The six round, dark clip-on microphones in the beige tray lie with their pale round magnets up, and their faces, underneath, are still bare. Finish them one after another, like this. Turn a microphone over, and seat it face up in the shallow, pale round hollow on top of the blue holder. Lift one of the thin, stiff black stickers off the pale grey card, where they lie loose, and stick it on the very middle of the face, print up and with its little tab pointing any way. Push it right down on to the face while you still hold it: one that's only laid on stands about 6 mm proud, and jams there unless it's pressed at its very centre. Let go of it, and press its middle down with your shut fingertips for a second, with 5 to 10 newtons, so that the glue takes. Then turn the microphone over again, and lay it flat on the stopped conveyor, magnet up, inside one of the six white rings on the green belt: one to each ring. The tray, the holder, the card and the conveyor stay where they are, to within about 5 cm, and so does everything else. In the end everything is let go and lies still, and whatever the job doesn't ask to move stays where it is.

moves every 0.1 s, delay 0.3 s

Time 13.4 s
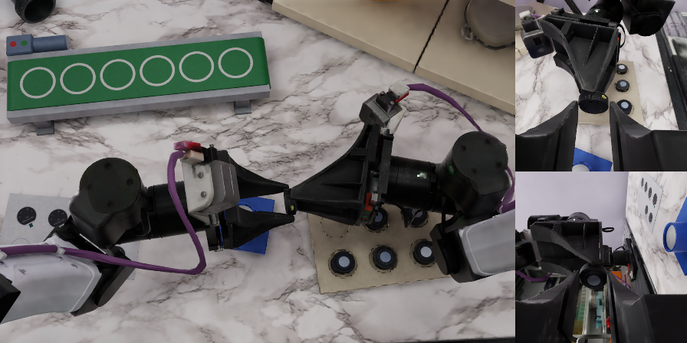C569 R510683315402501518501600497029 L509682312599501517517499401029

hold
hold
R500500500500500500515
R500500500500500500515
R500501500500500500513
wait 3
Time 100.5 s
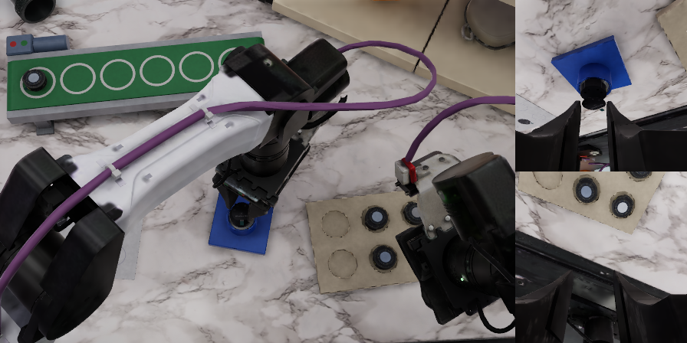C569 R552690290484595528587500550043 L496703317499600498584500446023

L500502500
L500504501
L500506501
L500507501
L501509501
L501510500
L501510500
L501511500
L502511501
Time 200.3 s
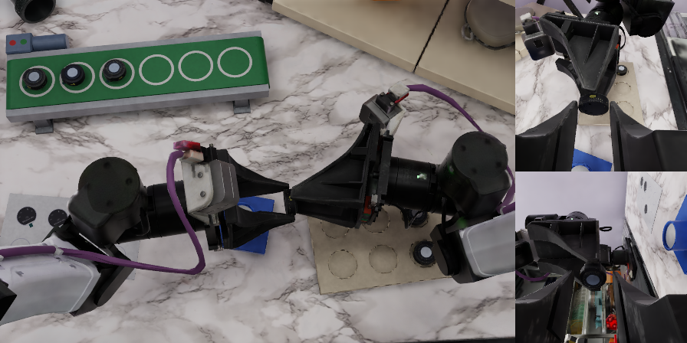C569 R510684315402502518501600497042 L509681312599501516516499401030

hold
R505500501
R510500501
R523500500502499497500 L495501500500499501490
R534501498503499494500 L489503500499499503490
R543502492505498486500 L487505501496496510490
R544500484508495480500 L486507501492494517490
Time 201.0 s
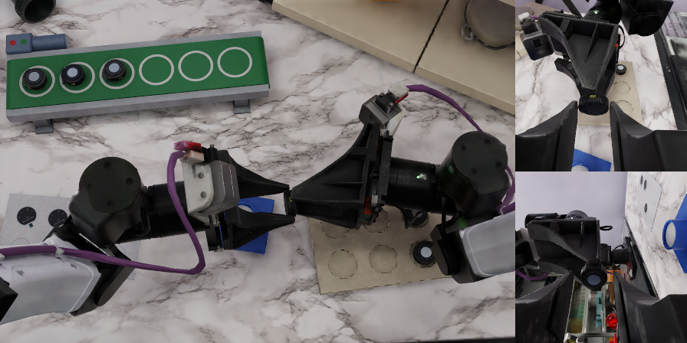C569 R510684315402502517501600497043 L509681312599501516516499401030

R539503476508492476500 L486507502490492522490
R537509474506491473500 L487510504488490526490
R536514471504491470500 L486522504485489529490
R539513466504491467500 L484532500483489532490
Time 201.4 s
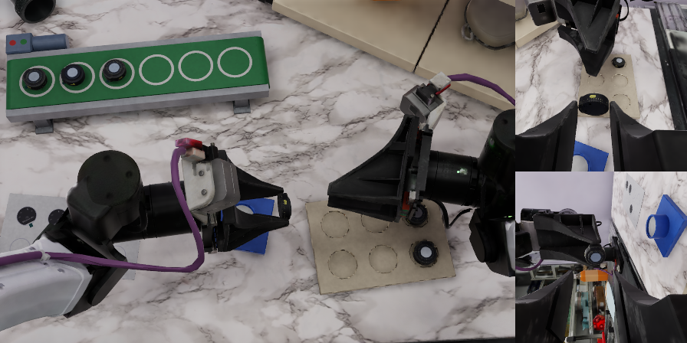C569 R521683316403509520510599503043 L508682311598507516516497401030

R539508463507491464500 L481534499482488533490
R538506462508491463500 L480530499483488533490
R536506460508490462500 L479526499485489532490
R533508462507491464500 L479525498485489532490
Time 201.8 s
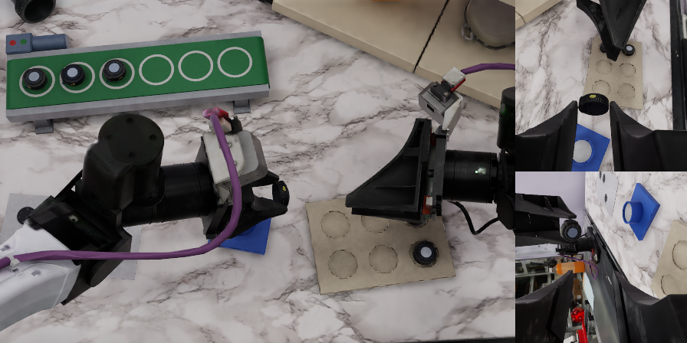C569 R528685314406528517530595512043 L507681315593530523526492404030

R528510466505492467500 L477530497485489533490
R526511472504494468500 L476532496484489534490
R522507476506494469500 L475531496484489534490
R521503480507495470500 L475527496485489533490
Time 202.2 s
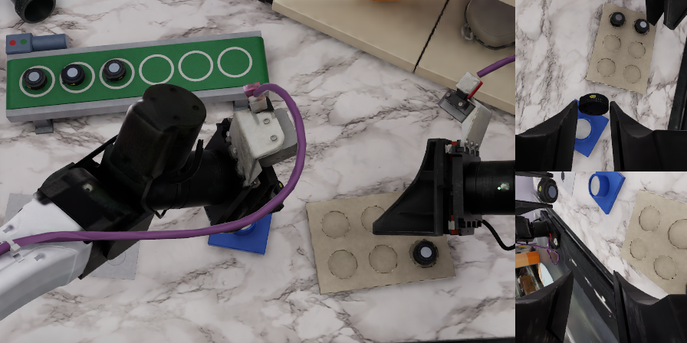C569 R537685306418555516558578526043 L506683316581553525537488408030

R521501483508495471500 L475525495485489532490
R521501485508496471500 L474523493484489532490
R520501487509497471500 L474522493484488532490
R520502487509497471500 L474521493484488532490
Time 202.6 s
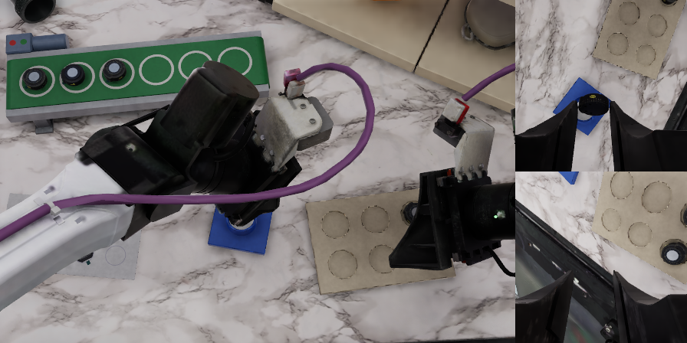C569 R542688299436575515575556535043 L504689318562575522547488413030

R521501488509498471500 L473521491484488532490
R521502489508499472500 L473519489485489531490
R519502492506502478500 L474514488488491526490
R517501494505503482500 L474511487489491525490
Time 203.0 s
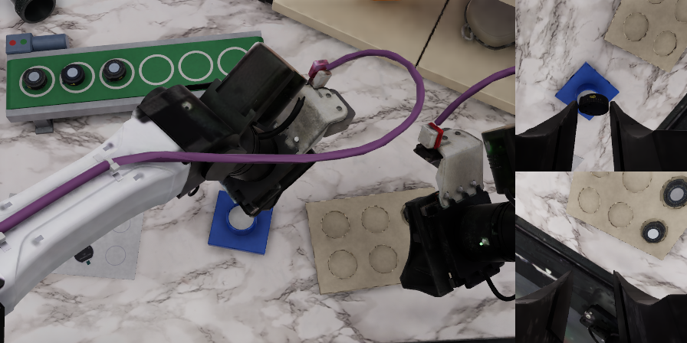C569 R545689294456588519583531546043 L503694320540590516557489418030

R516501494504505485500 L476508488489491524490
R513501494504504486500 L479507490490492523490
R510501494502504490500 L479509489491493520490
R509501496501505494500 L477510486492495518490
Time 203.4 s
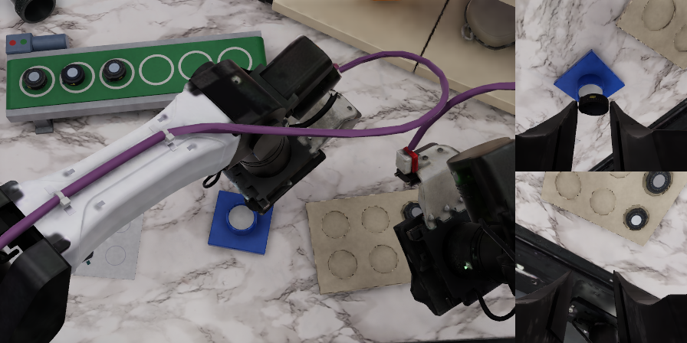C569 R548689292473593525585510552043 L501698320521598508564493423030

R509501497500505496500 L478507487494496515490
R507501497499505498500 L482503490496497511490
R506501496499505498500 L484501492497497509490
R505501497499504499500 L485499492497498508490
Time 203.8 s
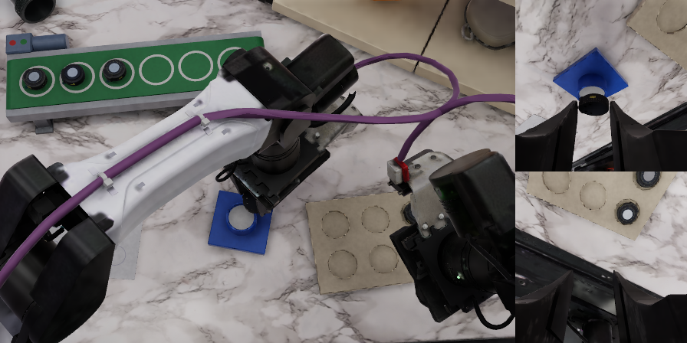C569 R550690291481594528585502553043 L500701319509600502568496427030

R504501497 L486499493497498507490
R502501498 L486499493497498507490
R501502498 L486499493498498507490
R501501500 L488499494498498506490
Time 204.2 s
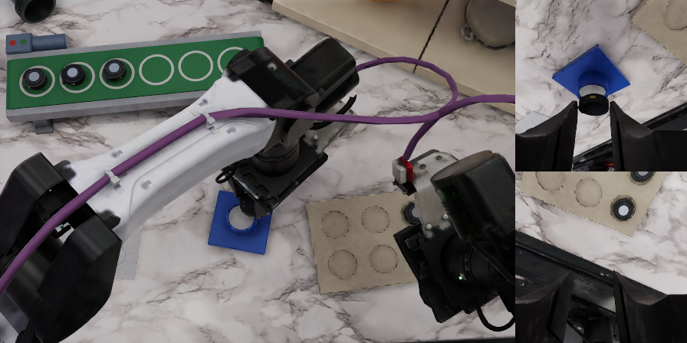C569 R551689291483594528586500550043 L499702319506600501569497427030

L491500495499499505490
L494500497499499503490
L497500498
hold
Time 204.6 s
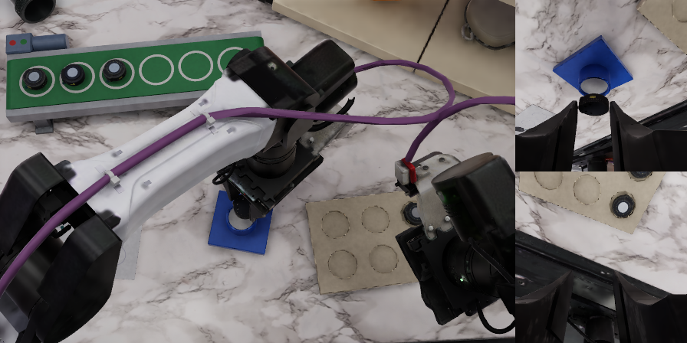C569 R551690290484595528587500549043 L497702318502600500570499428030

hold
hold
hold
L502505500
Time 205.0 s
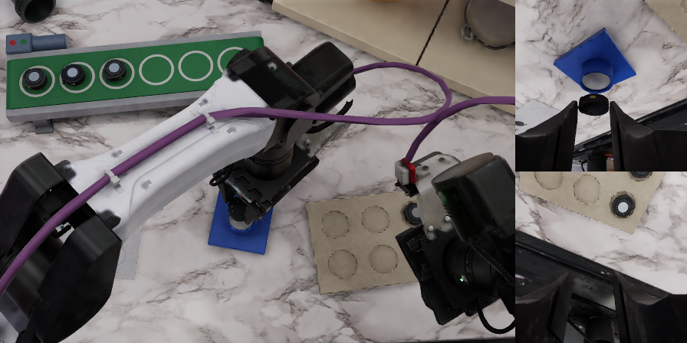C569 R551690290484595528587500549043 L496702317500600499570500429030

L503508501
L503510501
L503512500
L503513500
L502512500
L500512499
L499512498
L499509498
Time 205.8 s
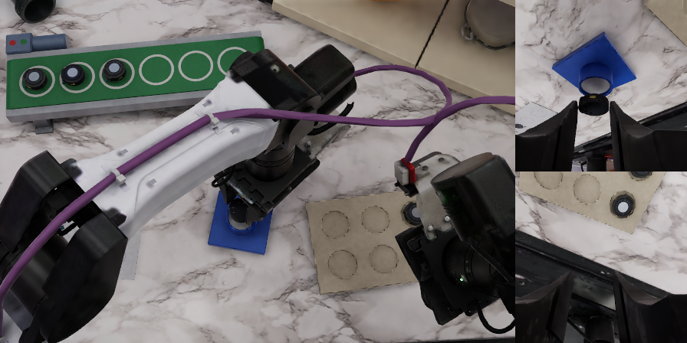C569 R551690290484595528587500549043 L496703317499600499570500429030

L500507499
L500505499
L500505499
L500505499
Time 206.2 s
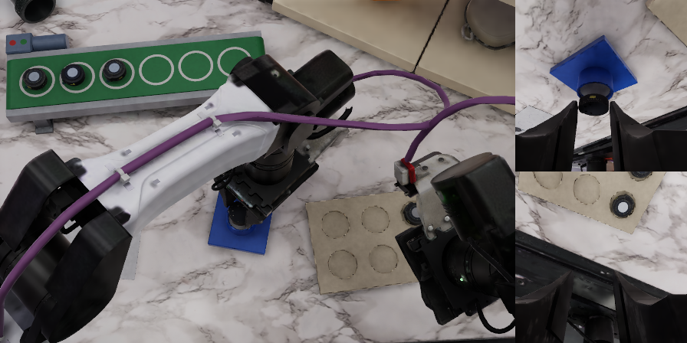C569 R552690290484595528587500550043 L496705317499600498570500429030

L500503499
hold
hold
hold
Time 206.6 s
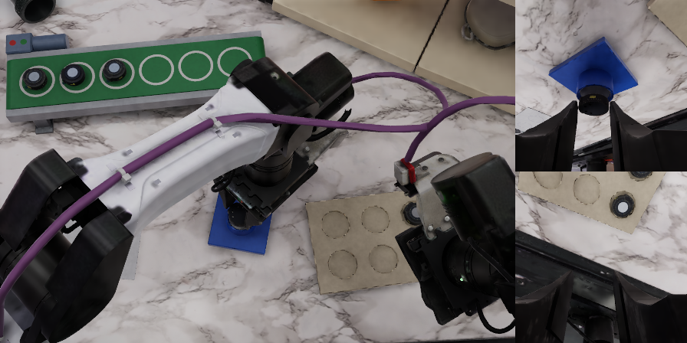C569 R552690290484595528587500550043 L496707317499600498570500429030

hold
hold
L501501500500500500514
L502503500500500500507
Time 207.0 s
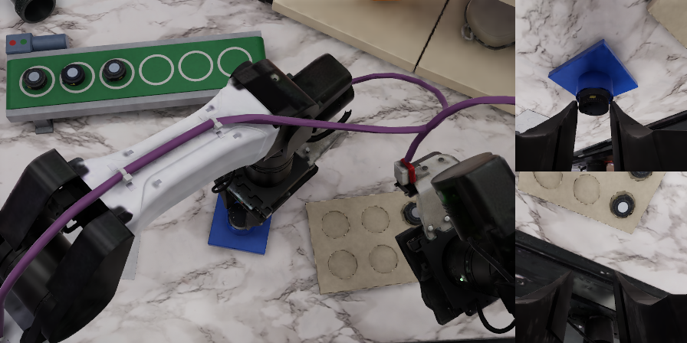C569 R552690290484595528587500550043 L496707317499600499570500429030

L502503500500500500506
L501503500
L499497500
L498490500
L493482499499498500500
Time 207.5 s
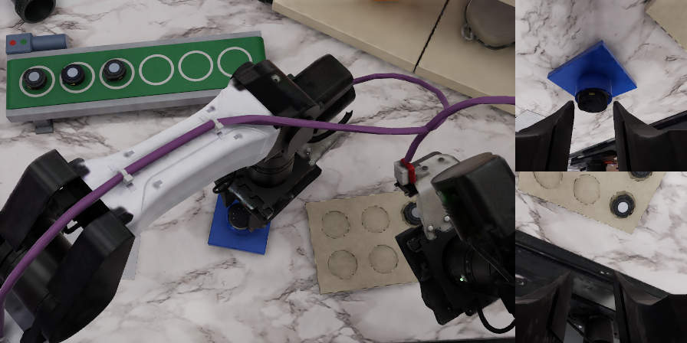C569 R552690290484595528587500550043 L496707317500600499570500429037

L489474499500496500500
L476472498500490499500
L464471497501485498500
L460473498502483498500
L457481499502481498500
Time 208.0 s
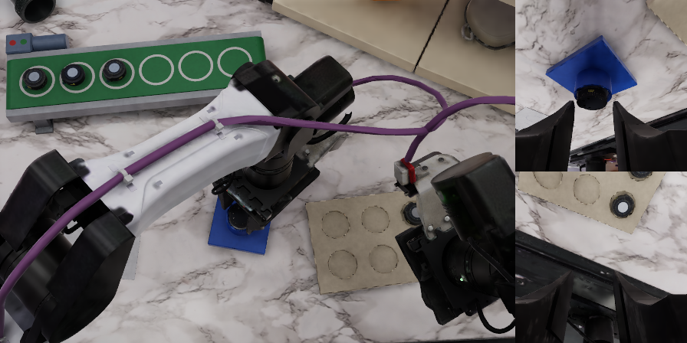C569 R552690290484595528587500550043 L495706316498600498571500429037

L460491499503481498500
L462498497502482498500
L461500499503482498500
L463500502504481497500
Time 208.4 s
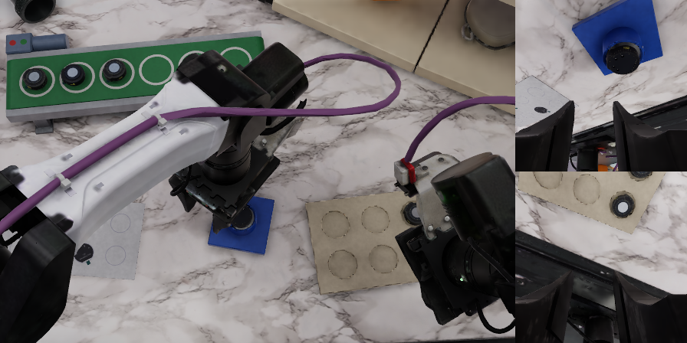C569 R552690290484595528587500550043 L483701314498600497581500441037

L466500503505482496500
L464501502504482497500
L463503502504481497500
L466504502504483497500
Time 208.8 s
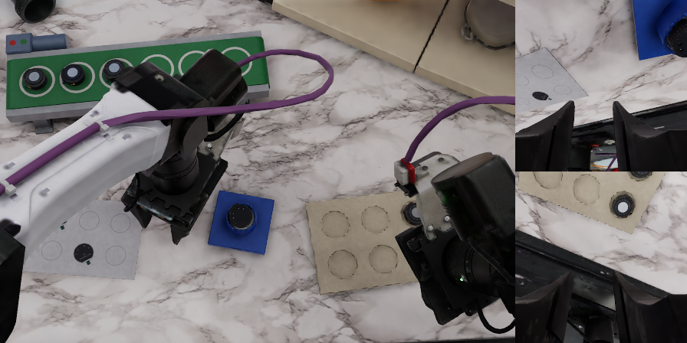C569 R552690290484595528587500550043 L469704310497600496590501457037

L467505501504483498500
L472504502504486498500
L475503503504487498500
L480502504504490498500
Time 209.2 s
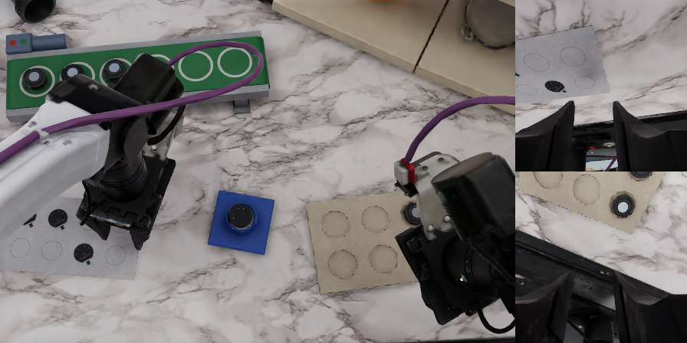C569 R552690290484595528587500550043 L458706309498600496596501472037

L483501504504491498500
L487501504504493498500
L489500503503494498500
L490500504503495498500
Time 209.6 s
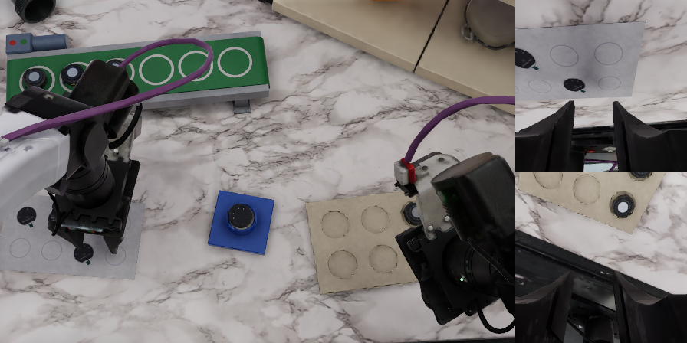C569 R552690290484595528587500550043 L449709307499600496599501487037

L492499504503496499500
L493500503503497499500
L494501503503498499500
L494501503503499499500
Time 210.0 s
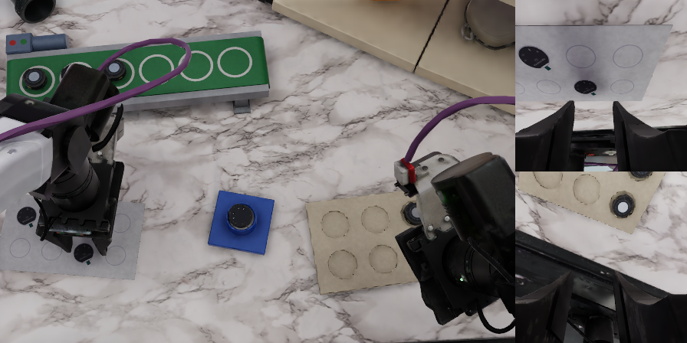C569 R552690290484595528587500550043 L445711307499600497600501492037

L495500504503499499500
L496498505503500499500
L497496505
L498496504
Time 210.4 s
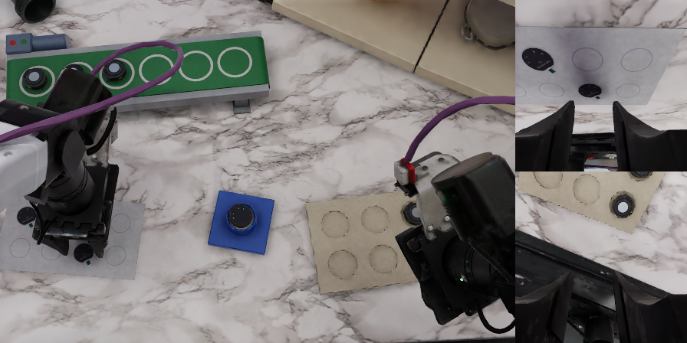C569 R552690290484595528587500550043 L444712306499600497600501494037

L497496503
L497496503
L498496503
L499497502
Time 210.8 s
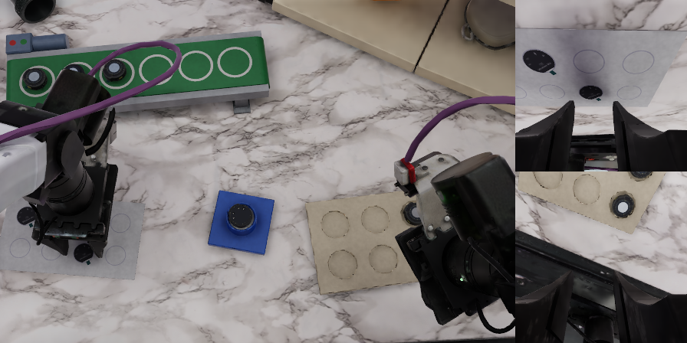C569 R552690290484595528587500550043 L444712307499600497600500494037

hold
hold
hold
L500502501
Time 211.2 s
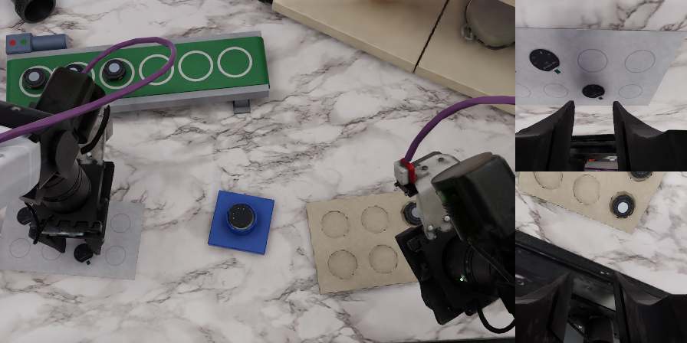C569 R552690290484595528587500550043 L443712307500600499600500495037

L500505502
L500506502
L500508501
L499510499
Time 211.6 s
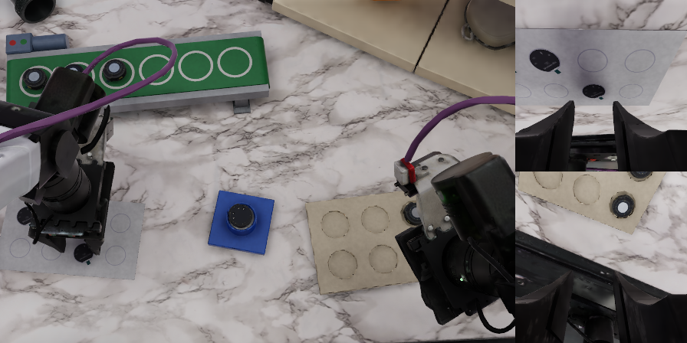C569 R552690290484595528587500550043 L443712307500600499600500494037

L499509498
L499508498
L499507499
L499506499
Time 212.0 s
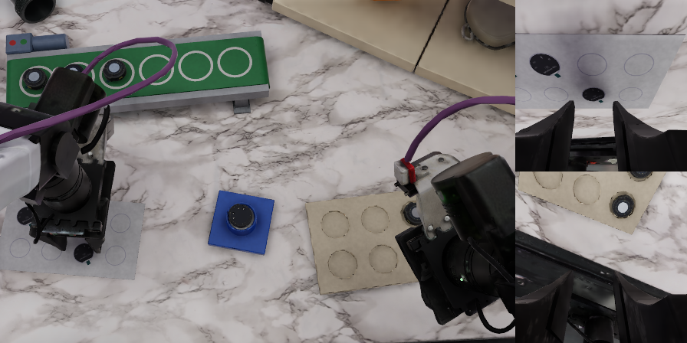C569 R552690290484595528587500550043 L443712308500600501600500494037

L499506498
L499506497
L500505497
L500503498
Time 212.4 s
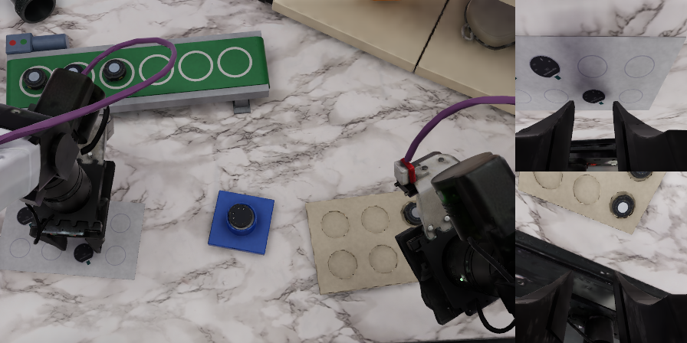C569 R552690290484595528587500550043 L443713308501600501600500494037

hold
hold
hold
L500503499
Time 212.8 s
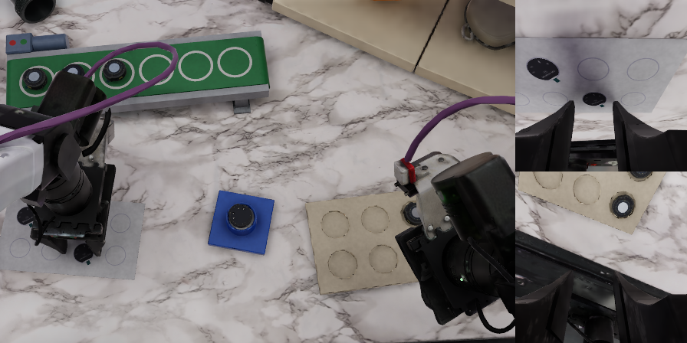C569 R552690290484595528587500550043 L443714307500600499600500494037

L500506499
L500507499
L500508499
L501508501
L501510501
L501513501
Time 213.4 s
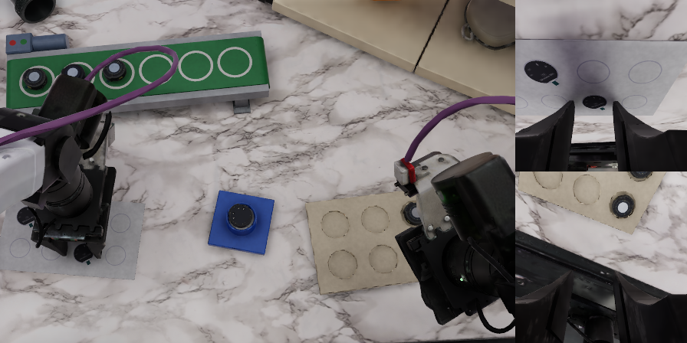C569 R552690290484595528587500550043 L443715307500600499600500494037

L501513501
L501513501
L501513501
L501513501
L501513501
L501513501
L501513501
L501513501
L501513501
L501513501
L501513501
L501513501
L501513501
L501513501
L501509501500499499479
L501505501500499499479
L500504501500499500484
L499504501500499500493
